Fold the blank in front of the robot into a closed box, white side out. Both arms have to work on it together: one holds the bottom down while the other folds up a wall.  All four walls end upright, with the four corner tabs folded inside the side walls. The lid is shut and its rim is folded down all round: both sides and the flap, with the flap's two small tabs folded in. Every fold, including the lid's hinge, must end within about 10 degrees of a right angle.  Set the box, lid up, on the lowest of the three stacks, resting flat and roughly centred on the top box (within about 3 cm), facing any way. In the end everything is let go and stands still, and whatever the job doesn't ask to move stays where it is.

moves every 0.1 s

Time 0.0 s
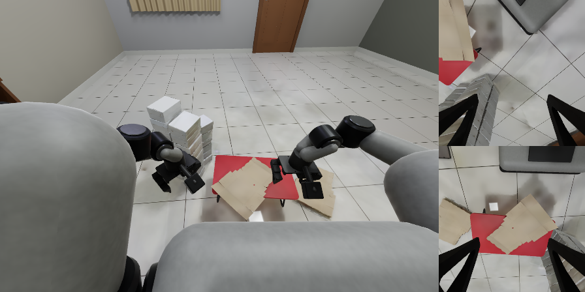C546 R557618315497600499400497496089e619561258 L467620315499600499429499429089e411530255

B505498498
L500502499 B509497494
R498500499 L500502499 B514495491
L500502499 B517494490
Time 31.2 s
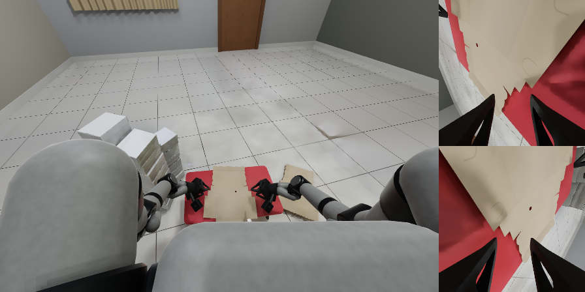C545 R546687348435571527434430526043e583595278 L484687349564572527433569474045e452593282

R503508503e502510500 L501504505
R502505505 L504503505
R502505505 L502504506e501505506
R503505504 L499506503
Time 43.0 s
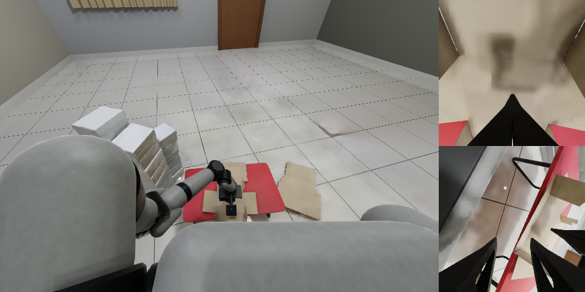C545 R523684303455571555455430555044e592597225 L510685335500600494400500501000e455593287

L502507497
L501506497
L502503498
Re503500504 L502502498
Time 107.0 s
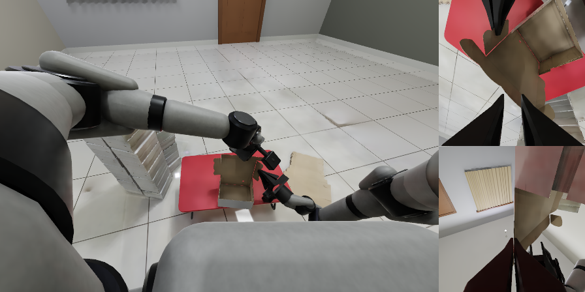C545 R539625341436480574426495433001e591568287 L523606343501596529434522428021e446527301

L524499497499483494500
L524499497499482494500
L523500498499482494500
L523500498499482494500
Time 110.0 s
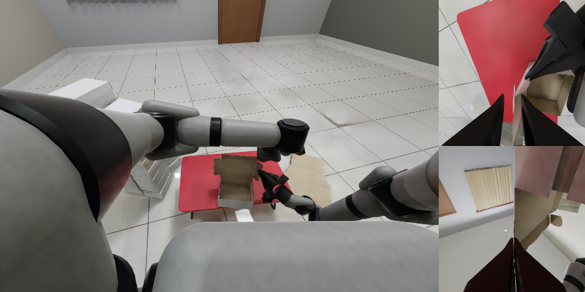C545 R539625341436480574426495433001e591568287 L540611344501597525490525404020e467547309

L500504499499501500495
L501500498500501500494
L501500499500501500494
L500501500500501500495
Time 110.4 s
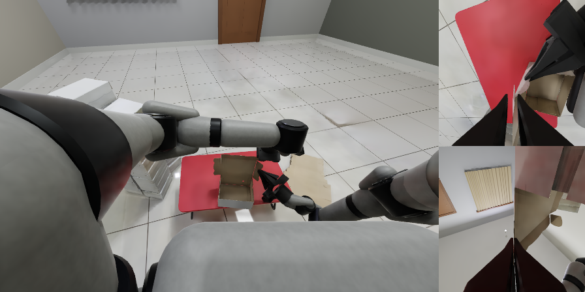C545 R539625341436480574426495433001e591568287 L540611344501597525490525404011e467548309

L500501499500501500495
L500500499500501500495
L500500500500500500495
hold
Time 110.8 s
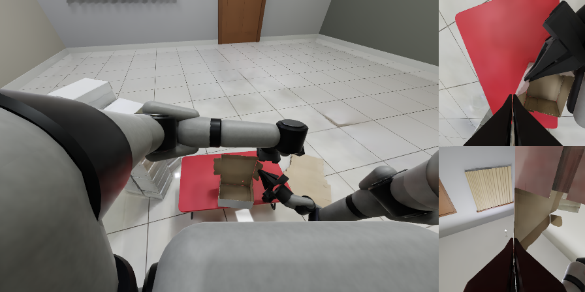C545 R539625342436480574425495434001e591568287 L541612344502597525490525404001e467547309

hold
hold
L500499499500507502500
L499499498501515504500
R498499498 L499499496500519505500
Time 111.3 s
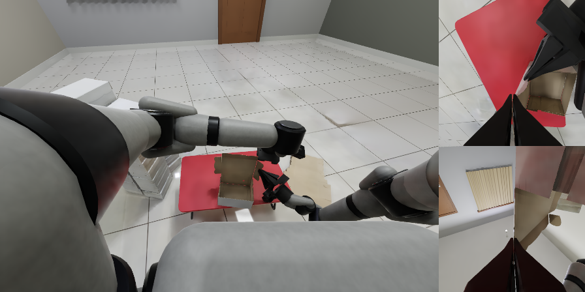C545 R540625342436480574425495434001e591568287 L541612344503597525477525406001e466544309

R498499498 L498499496500519505500
R498499499 L497499496500518506500
R499499499 L497499496501519506500e495476499
R499499499 L497499497500518506500
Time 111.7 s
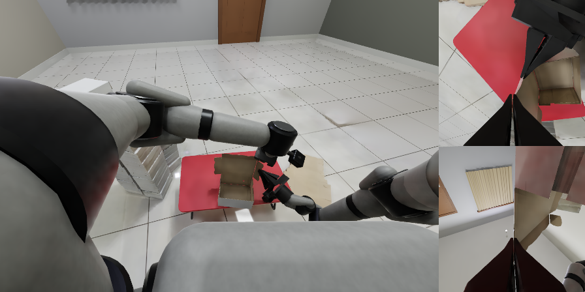C545 R540625342436480574425495434001e591568287 L541612343502597525451523416001e463537308

R499499499 L498499497500518505500
L497499498501518505500
L496499498501518505500
L496499497500518505500
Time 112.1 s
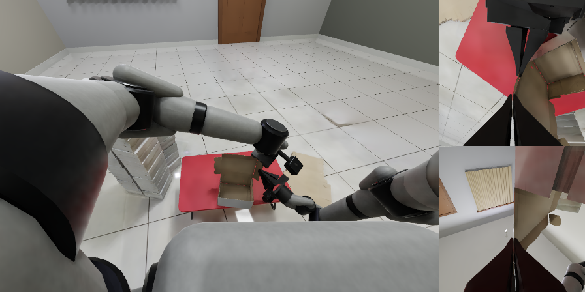C545 R540625342436480574425495434001e591568287 L540612342503597525430520431001e461531307

L496499497500519505500
L495499498501518506500
L495499499501518506500
L496499499501518505500
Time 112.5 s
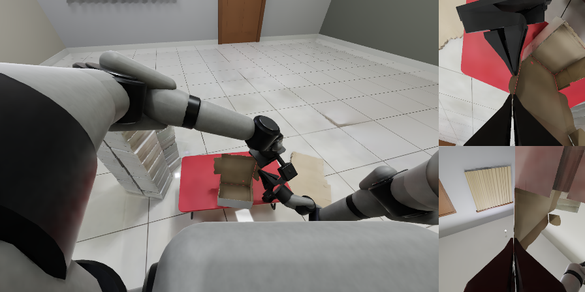C545 R539625341435480574426495433001e591568287 L539612340502597525413515452001e459526306

L496499499500518505500
L495499500500518505500
L496499499501518505500
L495499500501518505500
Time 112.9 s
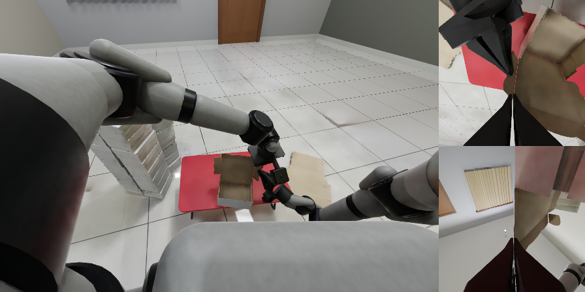C545 R539625341435480574426495433001e591568287 L538613340502597525403508477001e458523305

L496498500501518505500
L497498500500518505500
L496498500501518505500
L498498500501510502521
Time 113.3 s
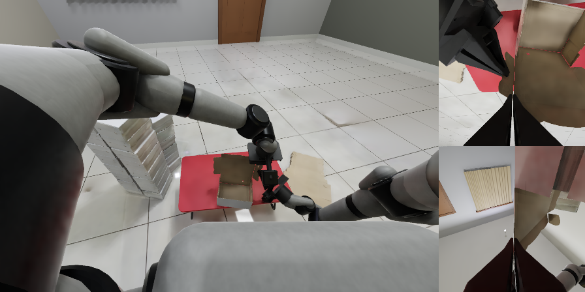C545 R539625341435480573426495433001e590568287 L537613340502597525400502501004e459520304

L498498501500503501521e498500500
L499498501500500500515
hold
L499498501
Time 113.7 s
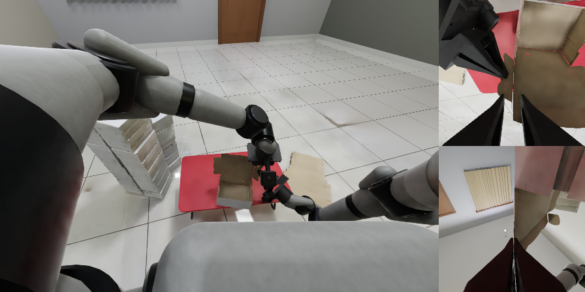C545 R539625341435480573426495433001e590568287 L536613339502597525400502503021e458520304

L499498501
L500498501
L500485498
L500471494
L491475504496501497495
L482486517491503494495
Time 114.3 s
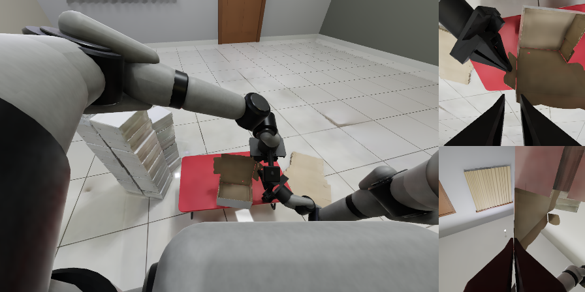C545 R539625341435480573426495433001e590568287 L536605338506598521400505506017e456517302

L474497523489501493494
L478499518490500494494
L487499510491502494495
L495499505495501496495
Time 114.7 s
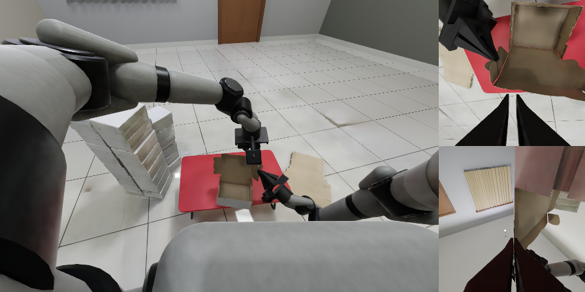C545 R539625341435480573426495433001e590568287 L528604345514599509401513507007e451519302

L495499505496501497495
L494499505495501497495
L494498507496500497500
L495499504496500497500
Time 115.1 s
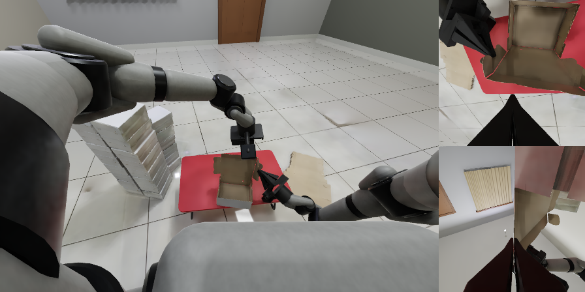C545 R539625341435480573426495433001e590568287 L526604347517598504402517507000e450520302

L497499502496501497500
L496499503497501498507
L497499502497501498500
L498499502497501498500
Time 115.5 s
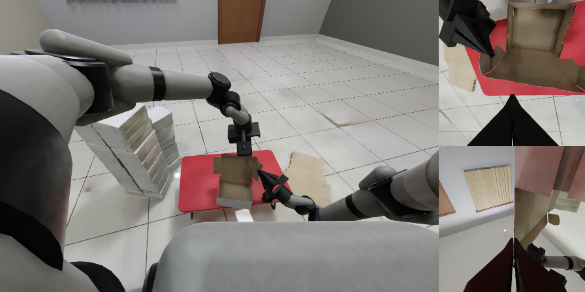C545 R539625341435480573426495433001e590568287 L524603348519598500402519508000e450521302

L498499503498500498500
hold
L502499499
L502499499
L502499499
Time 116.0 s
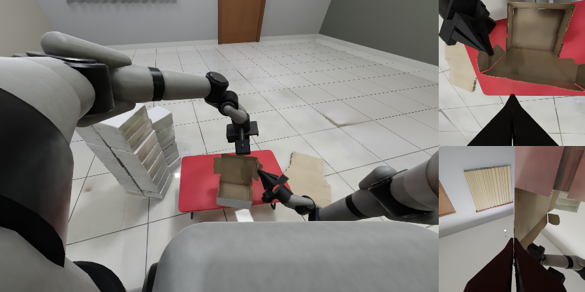C545 R539625341435480573426495433001e590568287 L524603349520598499402520507000e450522302

hold
hold
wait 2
L508501493505498503522
L517503485510496506522
